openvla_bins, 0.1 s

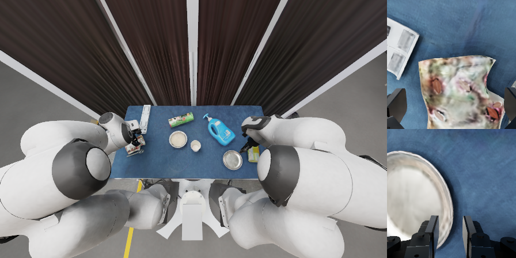R 344 149 840, -28 61 74, 67 -42 60, 23. L -407 69 867, 1 37 93, 45 83 -34, 85. Camera 898, -1 -38 -93

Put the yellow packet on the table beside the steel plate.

133 128 127 128 139 137 189 128 128 128 128 128 128 254
